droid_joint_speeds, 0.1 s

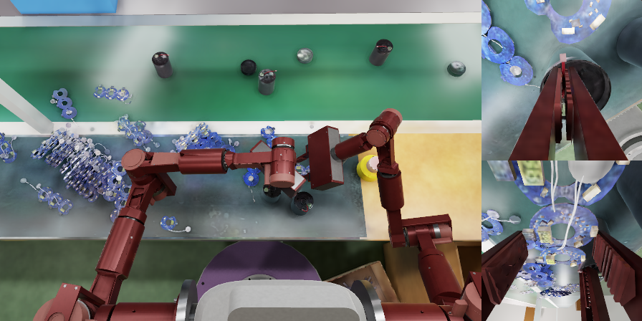R joints 136 -79 -106 -97 60 118 136, 411 -104 94, 0 51 -86, -100 0 0, 52. L joints 13 100 -12 -86 -76 103 -49, 373 -26 93, 0 0 -100, -70 -71 0, 2. Camera 76 56 1126, 33 1 -94, 0 -100 -2

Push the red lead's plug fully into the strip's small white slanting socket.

[0.11, -0.04, -0.07, 0.08, 0.00, 0.07, -0.01, 0.89, 0.00, 0.00, 0.00, 0.00, 0.00, 0.00, 0.00, 1.00]
